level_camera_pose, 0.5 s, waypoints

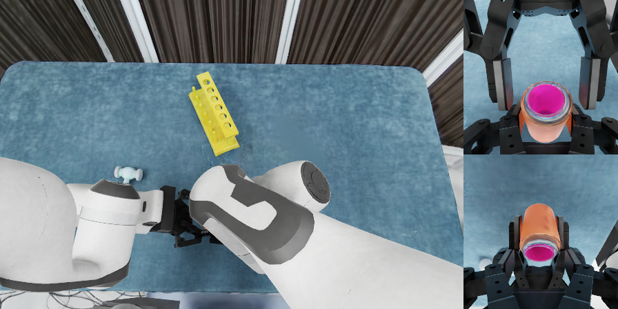R -66 716 143, -57 82 0, -1 -1 -100, 54. L -65 762 144, 82 57 -1, 0 -1 -100, 41. Camera 849, -1 92 39, 100 2 0
R484679286443582500499499400054 L484690286582557499500499400041

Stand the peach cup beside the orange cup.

R484678286443582500499500400054 L484690286582557499500499400001
